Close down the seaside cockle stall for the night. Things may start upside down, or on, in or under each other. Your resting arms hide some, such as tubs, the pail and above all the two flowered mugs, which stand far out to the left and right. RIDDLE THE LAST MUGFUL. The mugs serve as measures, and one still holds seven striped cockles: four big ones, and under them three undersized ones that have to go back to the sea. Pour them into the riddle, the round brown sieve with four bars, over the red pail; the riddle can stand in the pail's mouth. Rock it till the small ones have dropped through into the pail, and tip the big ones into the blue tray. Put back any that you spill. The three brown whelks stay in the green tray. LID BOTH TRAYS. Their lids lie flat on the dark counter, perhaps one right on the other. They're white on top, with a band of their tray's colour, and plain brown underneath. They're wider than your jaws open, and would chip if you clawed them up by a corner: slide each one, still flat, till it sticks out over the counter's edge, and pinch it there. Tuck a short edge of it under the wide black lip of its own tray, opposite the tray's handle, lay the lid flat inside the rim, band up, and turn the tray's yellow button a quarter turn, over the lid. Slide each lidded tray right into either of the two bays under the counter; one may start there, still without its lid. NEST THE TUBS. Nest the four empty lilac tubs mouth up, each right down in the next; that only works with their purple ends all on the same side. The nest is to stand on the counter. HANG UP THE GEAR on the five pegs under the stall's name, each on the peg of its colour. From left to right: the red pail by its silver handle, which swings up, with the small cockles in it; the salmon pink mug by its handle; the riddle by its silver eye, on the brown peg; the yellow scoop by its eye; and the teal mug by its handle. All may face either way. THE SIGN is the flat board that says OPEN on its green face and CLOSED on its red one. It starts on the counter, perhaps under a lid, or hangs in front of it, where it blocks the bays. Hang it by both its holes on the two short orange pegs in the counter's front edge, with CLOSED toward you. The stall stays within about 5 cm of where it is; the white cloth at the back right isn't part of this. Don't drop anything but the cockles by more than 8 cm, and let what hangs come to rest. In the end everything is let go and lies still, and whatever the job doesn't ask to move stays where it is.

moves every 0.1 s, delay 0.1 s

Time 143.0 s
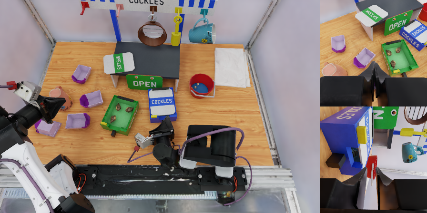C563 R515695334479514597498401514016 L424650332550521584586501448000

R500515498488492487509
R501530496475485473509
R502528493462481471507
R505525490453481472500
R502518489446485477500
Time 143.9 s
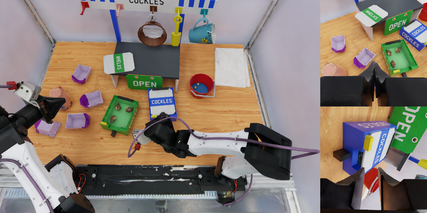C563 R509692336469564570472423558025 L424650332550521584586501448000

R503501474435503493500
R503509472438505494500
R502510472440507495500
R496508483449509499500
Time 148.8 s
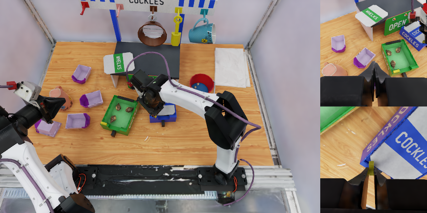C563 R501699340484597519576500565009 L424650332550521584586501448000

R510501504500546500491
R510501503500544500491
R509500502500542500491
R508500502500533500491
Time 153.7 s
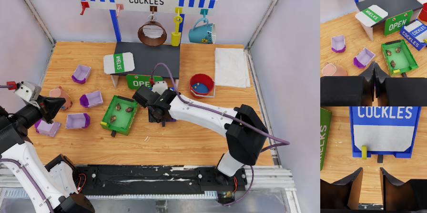C563 R508695334498586551600498508031 L424650332550521584586501448000

R499491494554509517500
R498496492552508519500
R497505495545506517500
R496510498538504516500
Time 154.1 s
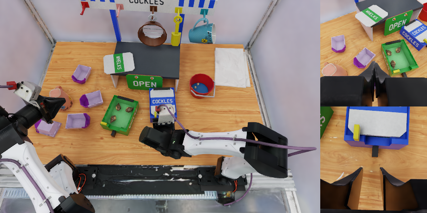C563 R512701325491556582599498512031 L424650332550521584586501448000

R499509512524505510500
R505511520513505503500
R500498521507505504500
R497492517506504505500
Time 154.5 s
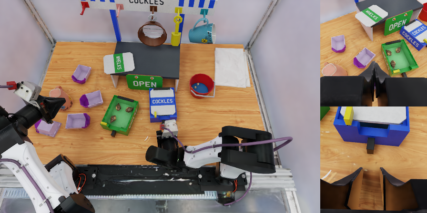C563 R515710325489539591599497513031 L424650332550521584586501448000

R496492509505502504500
R497494505504502503500
R499495504503502502500
R500496504502503501500
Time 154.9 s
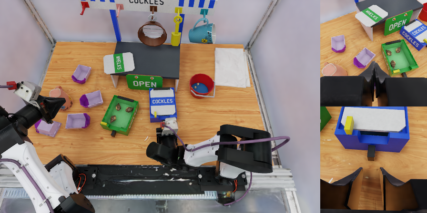C563 R514709327489537592599500512031 L424650332550521584586501448000

R501496504502502501500
R501497503
R500497503
R500498502
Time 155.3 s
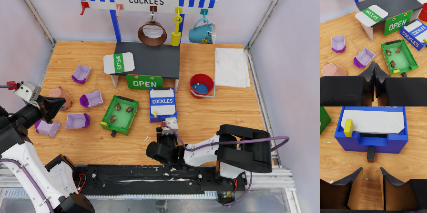C563 R514708328489535593599500511031 L424650332550521584586501448000

hold
hold
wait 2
R495501507500502501500 L504501512500501504520
R491502515500503503500 L509502524500502508520
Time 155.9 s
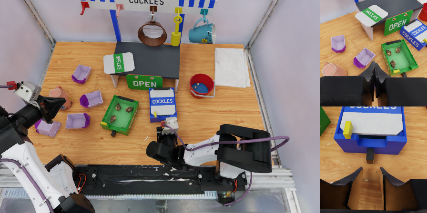C563 R514708328490535593599500510031 L424650332550521584586501448001

R490503520501503503500 L527507535499509511518
R488502522501501504500 L536512542498513513500
R490502517500500503500 L543517546496516513500
R492503513499499502500 L545519547495517513500
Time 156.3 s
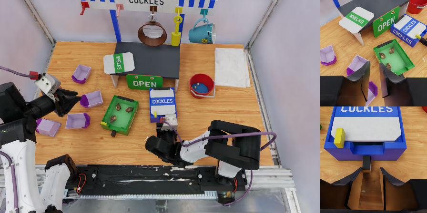C563 R515710334496534594600499504031 L438653339565528570572505431019

R491501507499498502500 L545514546496518514500
R491500503499497502500 L546507545500520514500
R491500501498497502500 L547506543501522514500
R491500500498497502500 L548506539501524514500
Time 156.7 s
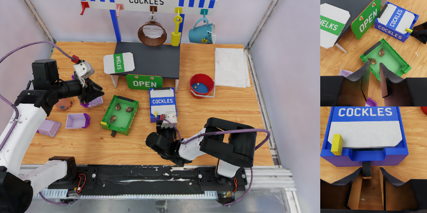C563 R515710336497533594600499503031 L455662351577544546552499415019

R491500500498497502500 L548509536499525514500
R491500500498497502500 L547513532496526515500
R492500500498497502468 L545516527494526515500
R494500500499498502468 L544516523492527515500
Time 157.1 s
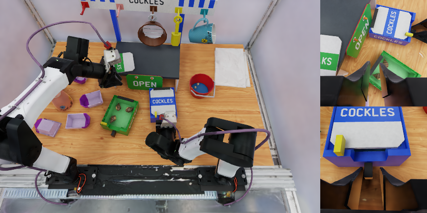C563 R514710336496534594600499504025 L472665364580555522527499404019

R500503492499503498480 L544515525493526514500
R505506484499508495486 L544512528495525513500
R501505479499510495486 L536517527500519509500
R501505475500511495486 L526523523503514506500
